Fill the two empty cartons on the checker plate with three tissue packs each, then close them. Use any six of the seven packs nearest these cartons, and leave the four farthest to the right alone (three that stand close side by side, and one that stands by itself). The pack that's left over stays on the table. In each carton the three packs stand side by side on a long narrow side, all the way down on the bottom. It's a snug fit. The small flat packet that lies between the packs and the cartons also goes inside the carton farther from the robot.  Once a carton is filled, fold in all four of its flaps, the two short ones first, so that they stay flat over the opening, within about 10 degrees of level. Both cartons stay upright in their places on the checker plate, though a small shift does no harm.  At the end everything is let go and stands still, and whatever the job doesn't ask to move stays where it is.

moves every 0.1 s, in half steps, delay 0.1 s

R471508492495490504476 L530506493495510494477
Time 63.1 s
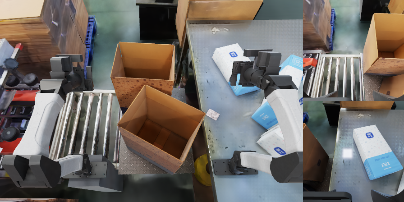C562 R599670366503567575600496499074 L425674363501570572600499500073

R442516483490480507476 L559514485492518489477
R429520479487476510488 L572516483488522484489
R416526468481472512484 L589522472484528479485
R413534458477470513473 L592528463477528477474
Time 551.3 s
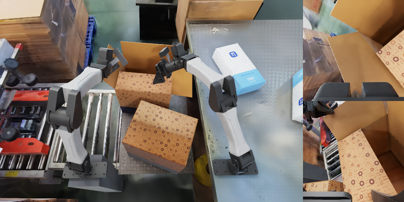C562 R508713397416554505532543585074 L433703407488569572559563450000

R504502555534478519500 L445590504484486515500
R505504559539478521500 L452596503484488512500
R506504558540478520500 L462596503484490509500
R507502550536480518500 L471586502486492508500
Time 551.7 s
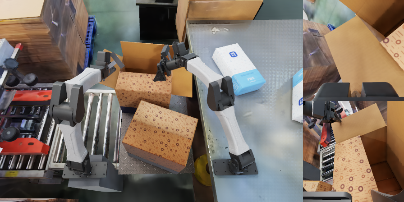C562 R508715403412548505523533591074 L427713408483572567560562449000

R508500537525484513500 L480564500490494507500
R508496524517488510500 L487542500495496506500
R506492515512492509500 L488512501499496508500
R506496508508494507500 L487500500500494507500
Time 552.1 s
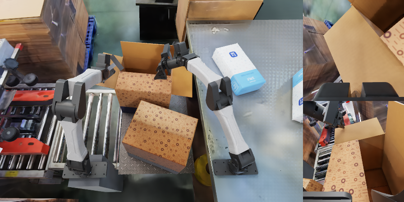C562 R508716408410544505517523596074 L425718409481574565560561448000

R508498507505494506500 L486494498500494510500
R508500507504494505500 L486486498502494509500
R509500506504496505500 L486480498502494509500
R508502507 L488478497502494509500
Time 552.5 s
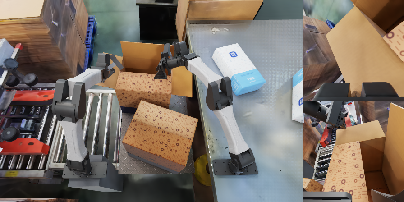C562 R508715408409542505515522596074 L425718409480573565560562449000

R506504501 L488474497503494508500
R502506499 L488472494503494508500
R498506497 L488470491503494508500
R498506497 L488468491503494508500
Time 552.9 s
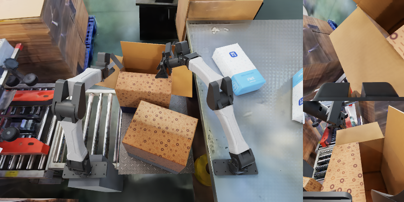C562 R509714409409540505514521597074 L424715410479572566560563451000

R498506497 L490474490500496507500
R498506497 L491482492500496507500
R498506497 L493488490498496507500
R499504498 L493490490498496507500
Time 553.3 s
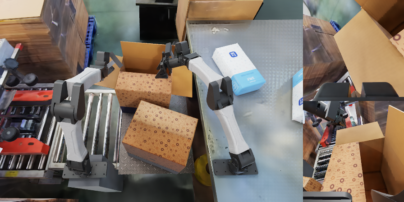C562 R509715409409540505514521597074 L424713410478571567560564452000

L493490490498496507500
L493492488498496507500
L493494488496498505500
L496496491
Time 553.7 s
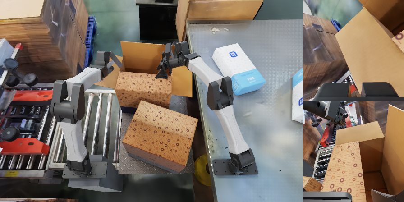C562 R509715409409540504514521597074 L423712410476570567559565453000

L497498492
L499502496
L500504497
hold
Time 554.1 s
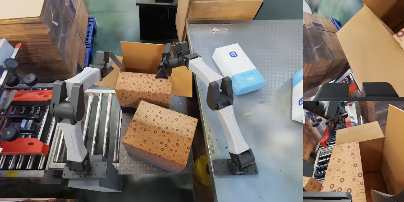C562 R509715409409540504514521597074 L422712409475570566559566453000

hold
hold
R501522502491500504500
R501544504480502510500
R500554500476500511500
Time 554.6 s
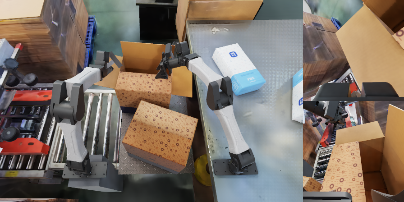C562 R509717409408540504514522597074 L422712409475570566559566453000

R501546502477500510500
R502520506486502508500
R500506510494502505500
R500506507
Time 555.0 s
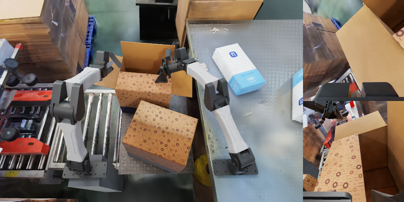C562 R509726408407537499513533593074 L422712409475570566559566453000

R500506507
R500504493492502499500
R500502480486500498500
R499500466479498499500
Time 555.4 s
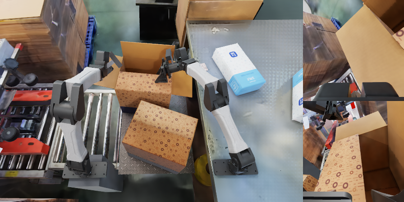C562 R509726408406535498512535593074 L422712409475570566559566453000

R501498454475498497500
R503498458475498497500
R503498465481500494500
R502484473482500493500
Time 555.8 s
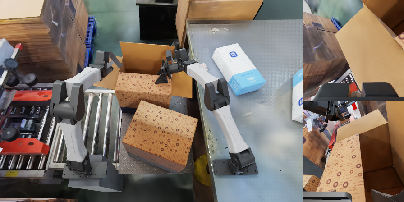C562 R509727406406533496510540591074 L422712409475570566559566453000

R503472475484500492500
R503462475484500492500 L521482491500504497500
R500450483489500496500 L540460483501508494500
R496440488495498496500 L555442476503510490500
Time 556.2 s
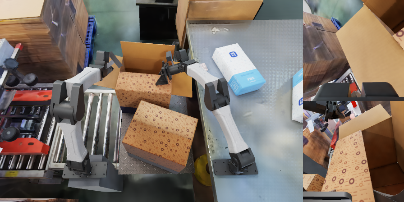C562 R509727403407535493511546588074 L422711408475570566559566452000

R494430489 L567430469503512488500
R494424489 L569432462501512484500
R496434485 L565446456496510485500
R494430479499498496500 L561452451495510484500
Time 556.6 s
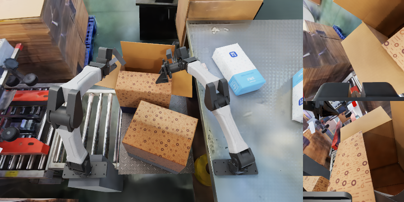C562 R510723403407535493511548587074 L432698404482568571557566451000

R495416476502496493500 L561452448495510484500
R492406476505496494500 L559450448495510484500
R489394473510494493500 L558448444495510484500
R489394468513494490500 L557450439494510482500
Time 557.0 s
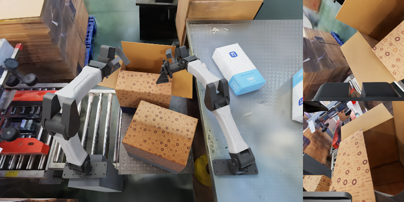C562 R510722402408538492513549586074 L439690399489569572557563448000

R486388465516492491500 L554452439494510482500
R485378456520492487500 L539468455495506486500
R484372449525490486500 L523484475494502489500
R482368430525488483500 L513500488494500492500
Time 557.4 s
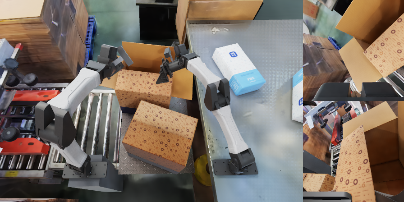C562 R510715399411545492514544589074 L446682391497569572558560445000

R482376416526488481500 L510506493495500494500
R482396403526488478500 L509504496495500494500
R485416398526490475500 L509504496496498495500
R492434423523492480500 L508502497
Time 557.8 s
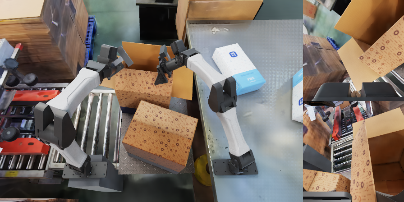C562 R507704385417555491512534593074 L446682390498571571558558443000

R494452432524496482500 L506500501
R498466434528498484500 L506502501
R503468445525500486500 L506504501
R491432459527498489500 L504506502
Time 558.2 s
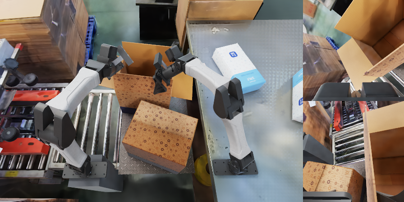C562 R507704374423563491512529595074 L446682390498571571560557444000

R485408474526498491500 L501506502
R491406479522498493500 L500506503
R498394484516500495500 L500506503
R505390486513500498500 L500506503
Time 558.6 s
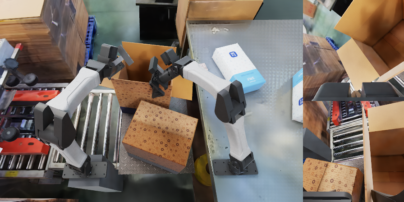C562 R504702369428569494512522597074 L447681390499571571560557444000

R510392490510500500500 L500506503
R513406488509500498500 L498508501
R514422482505500496500 L500506500
R515432484505498496500 L500504500
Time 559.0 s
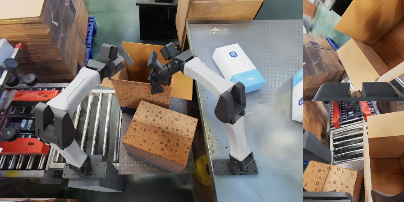C562 R503693370428569496512519597074 L447682390499571571560557444000

R514436485
R512442486
R512450486502500496500
R512460486
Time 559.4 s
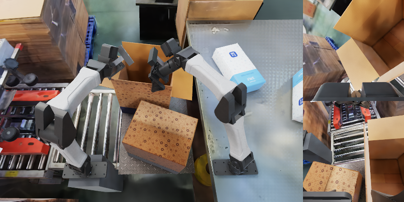C562 R504687370427569496512518598074 L447682390498571570560557444000

R510470487
R510482487500500493500
R509484488501500494500
R507484490
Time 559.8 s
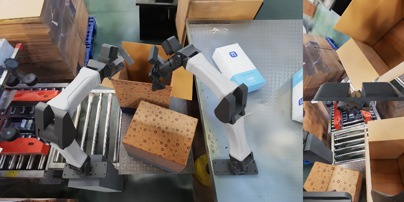C562 R504685369428569496512518598074 L447682390498571570560557444000

R507486490
R506486491
R502484493
R499486496
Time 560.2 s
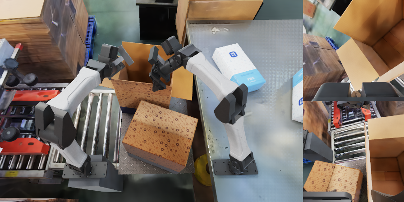C562 R505684369429571496513518597074 L447682390499571570560557444000

R499488498
R500490500
R501492502
R500492500
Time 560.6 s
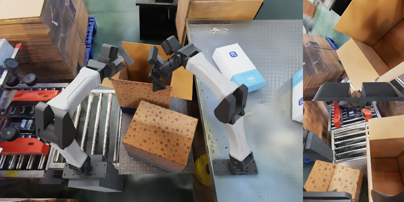C562 R505684368430571496512518598074 L447682390499571570560557444000

R500492500
R500492500
R500492500
R500492500
R500494500
R500494500
R500494500
R500494500
R500494500
R500494500
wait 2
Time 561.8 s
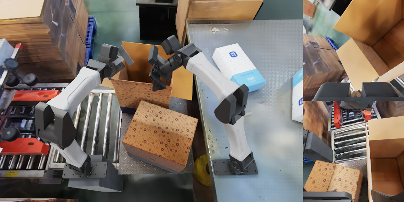C562 R505683368429570497512517598074 L447682390499571570560557444000

hold
R498504501
R500504503
R498504501
hold
R521506521498510497496 L510504503497496490500
R544506542497520492500 L521504504494490479500
R556506551496524491500 L526504505493488475500
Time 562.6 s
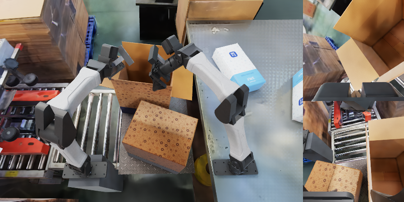C562 R506683369429571497513517598067 L448683390499572569561555444000

R574508562494532489496 L532500506493484468500
R583510563490536487495 L535496503493482465500
R576516550489534486500 L535496503493482468500
R577516545488534487496 L536500501490480467500
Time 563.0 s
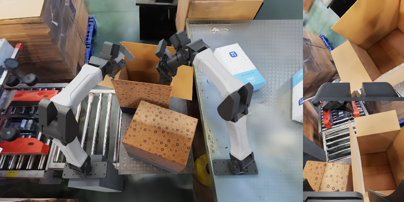C562 R517682379432573508528515595064 L452684392504574567573544447000

R578520544486536485495 L536502498487478467500
R575520539485534486500 L535502496487480470500
R583522540485536486496 L534506495486480468500
R586524540485536486494 L532512493484478469500
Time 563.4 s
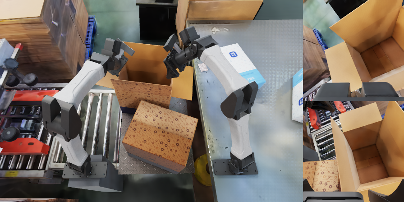C562 R525682385436575516540515590056 L456684392507576565581533452000

R581530534485534486500 L530514493484478472500
R584532532483536488496 L525526496482476476500
R587532532483536488494 L518534497479472479500
R581532527483534488500 L514536499480474480500
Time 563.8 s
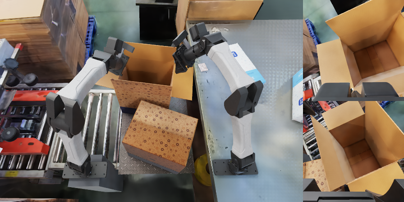C562 R538683392443578525556515582047 L460689392510580559590518460000

R587536525482536489496 L507542492478472484500
R591536524482538489495 L499546486476470488500
R584536519482534489500 L495540486478472491500
R589540515480536487496 L491532469476474495500
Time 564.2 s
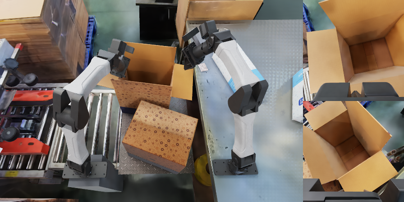C562 R550683397450581531568514571045 L462697391507587549595509469000

R592542513479536489494 L489522448473476501500
R584542509480534490500 L488514444475478504500
R590544507480536490496 L481516432474480512500
R595546506478538491495 L481518422474486519500
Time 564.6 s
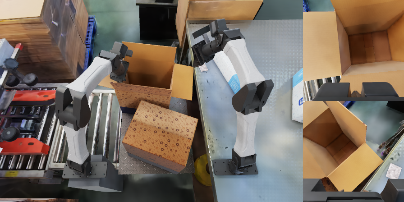C562 R561684400457583536578513562037 L461701385504591540597506477000

R585546503478534491500 L482518420477490523500
R590542502481536492496 L479530423480494530500
R593544497480538490494 L474536429484498535500
R585546496480536493500 L472532443491500534500
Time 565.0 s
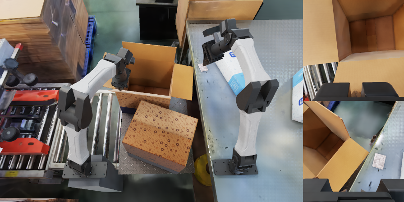C562 R574686402466586539587513548028 L461705375494595529596513477000

R591542494481536492496 L472534453495504536500
R594540492482538493495 L474534462499506538500
R586542490481534494500 L474530472501508534500
R589538488482536493496 L478536481507510535500
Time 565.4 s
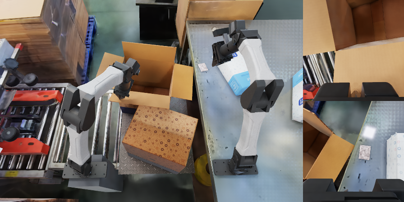C562 R586689403475588540594511534024 L460712366480595525592527471000

R592532488485538494494 L478544491509512536500
R582534486484534495500 L483544500511512532500
R587536482484536495496 L487548510514516532500
R590534480484538495495 L488548514517518532500
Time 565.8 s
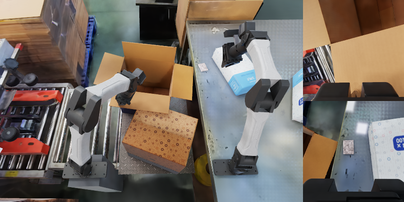C562 R601691403485590540598509517014 L458719361466591526584541464000

R581536478484534495500 L489542516517518530500
R586536475484536495496 L492526519516514521500
R588536471484538495494 L493512520513508510500
R578534471485536496500 L493510520509502506500
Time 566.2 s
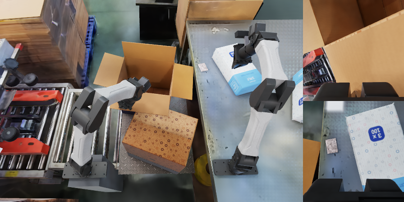C562 R613693401494592539600506501007 L458723360459585532575552459000

R581532468485536496500 L487500520514506512500
R586528468486538495500 L483490520519512521500
R577526469486534495500 L477486520519514526500
R582528463486536495491 L482472516521518527500
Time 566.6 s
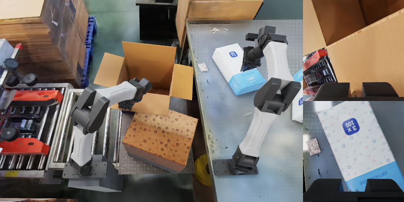C562 R625694398503593536599503485009 L457723360455581537570558458000

R583528457485538496491 L484460512523520530500
R573528460486534498500 L488456511522518526500
R550524470489526498500 L510440503524526525500
R523522477488516501500 L525428496527532522500
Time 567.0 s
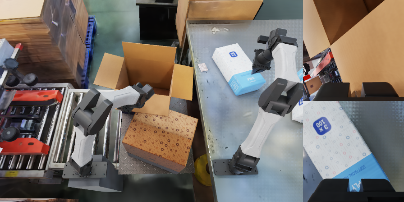C562 R636695394510594534596500472000 L455722359448574543558567454000

R505522484490510503500 L544422482528536517500
R500520487490508503500 L555424471526538511500
R500520487490508503500 L547436477522532506500
R500520487490506503500 L544444469518530504500
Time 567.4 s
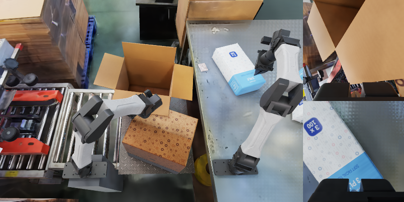C562 R638695393512594532595499468000 L465715352454565560540576448000

R499520488492504503500 L542450463514528502500
R500518493492504503500 L543452457513528500500
R501518494494502502500 L546454448510532497500
R500516497 L541458441509532498500
